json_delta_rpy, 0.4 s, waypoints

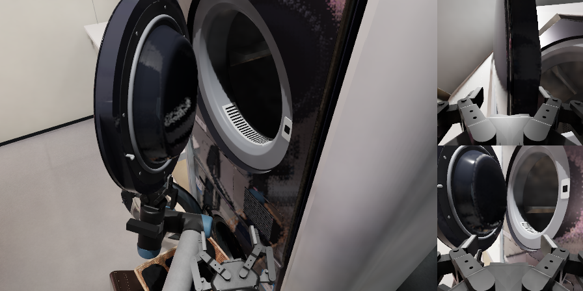R 154 155 1233, 79 59 14, 60 -80 0, 85. L 291 458 1105, 31 -3 95, 25 -96 -11, 71. Camera -127 11 1735, 65 37 -66, 49 -87 -1

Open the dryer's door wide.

{"right": {"position": {"x": -6.0, "y": -15.5, "z": -7.7}, "rotation": {"roll": 0.0, "pitch": 0.8, "yaw": 0.0}}, "left": {"position": {"x": -4.7, "y": 27.4, "z": -2.5}, "rotation": {"roll": -1.9, "pitch": -1.7, "yaw": -4.2}}}
